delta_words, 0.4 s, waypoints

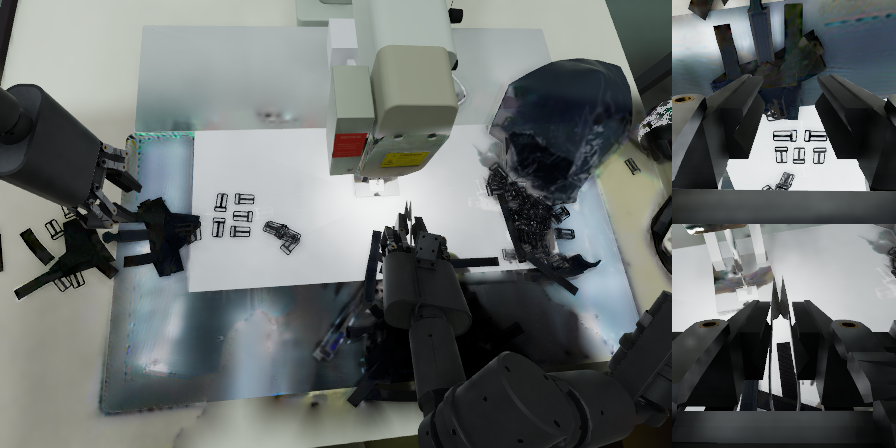R 168 545 165, 13 65 75, 99 0 -17, 14. L -259 532 187, 8 100 0, 3 0 100, 34. Camera 640, 9 95 29, 100 -9 0

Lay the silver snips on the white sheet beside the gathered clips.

R left 9 up 6 near 6 tipaway 1 ccw 2 close 5 L right 0 open 2
